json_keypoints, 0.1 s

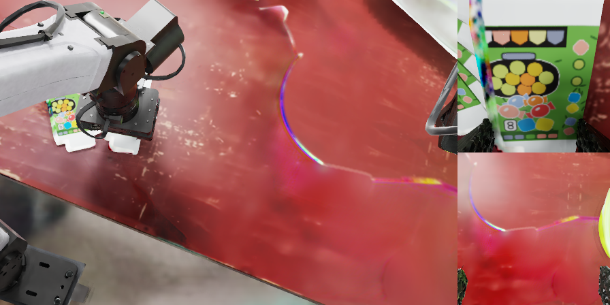R 274 -266 311, 47 0 -88, 2 -100 1, 94. L 246 143 46, 7 3 -100, 17 -99 -1, 59. Camera -1 -2 705, 37 -3 -93, 30 -94 15
{"right": {"points": [217.6, -266.5, 417.3, 272.5, -209.5, 310.6, 274.6, -323.4, 311.7]}, "left": {"points": [238.3, 140.0, 165.4, 252.8, 104.1, 45.1, 239.6, 182.1, 46.3]}}

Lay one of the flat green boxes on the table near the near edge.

{"left": {"points": [261.8, 102.1, 152.4, 262.4, 64.6, 32.7, 261.6, 137.5, 32.1]}}
